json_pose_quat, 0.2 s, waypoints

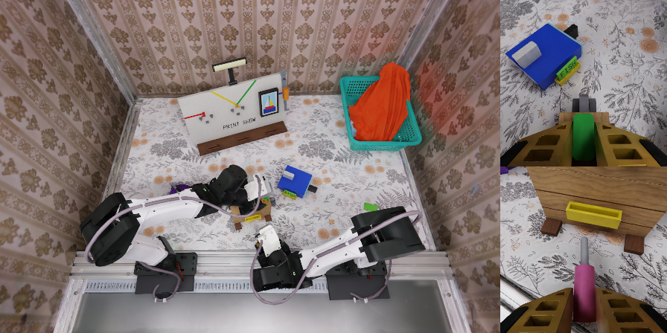R 65 -15 43, 69 38 -61, 50 -87 2, 15. L 188 -16 108, 20 -74 -64, -96 -26 0, 14. Camera -165 4 949, 49 2 -87, 0 -100 -3
{"right": {"position": [0.065, -0.015, 0.043], "rotation": [0.106, -0.866, -0.234, -0.428], "gripper": 0.015}, "left": {"position": [0.188, -0.016, 0.108], "rotation": [0.256, 0.720, -0.550, 0.337], "gripper": 0.014}}

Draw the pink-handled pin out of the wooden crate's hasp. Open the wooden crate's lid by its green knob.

{"right": {"position": [0.062, -0.012, 0.030], "rotation": [0.116, -0.864, -0.237, -0.429], "gripper": 0.000}, "left": {"gripper": 0.004}}
